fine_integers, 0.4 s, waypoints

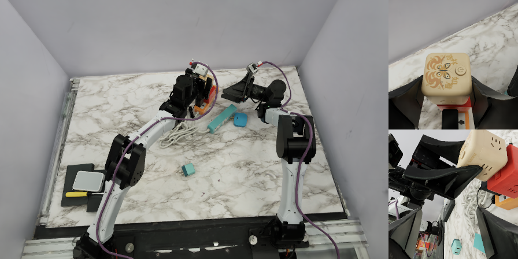R 532 -169 153, 35 93 9, 40 -6 -92, 79. L 601 -89 139, 82 -55 -18, -56 -83 0, 58. Camera -3 -21 889, 45 -1 -89, -6 -100 -1
53238,-16875,15286,-15114,-334,-6162,7932,60144,-8943,13873,20661,-6246,17242,5761

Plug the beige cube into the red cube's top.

53237,-16874,15284,-15118,-323,-6151,7932,59436,-8355,9946,21502,-6435,16538,1676
